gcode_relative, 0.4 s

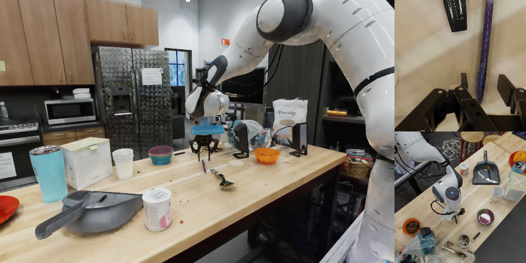R 656 -58 33, 0 0 -100, 58 81 0, 44. Camera -27 520 385, 76 -60 -24, -63 -78 -2

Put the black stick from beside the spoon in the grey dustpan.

G91 G1 X3.3 Y1.9 Z-8.5 A0.0 B0.0 C0.0 S44.1
